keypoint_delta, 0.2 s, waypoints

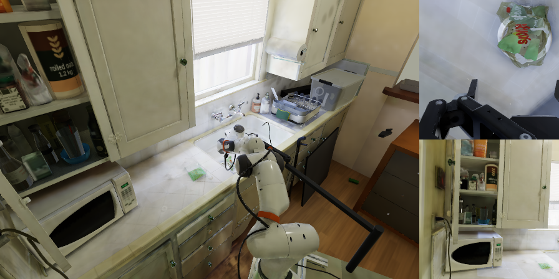R 136 1047 1310, -12 89 44, -42 35 -84, 89. Camera 1028, 0 58 82, 100 0 0

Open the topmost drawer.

R499449493501500503497502495
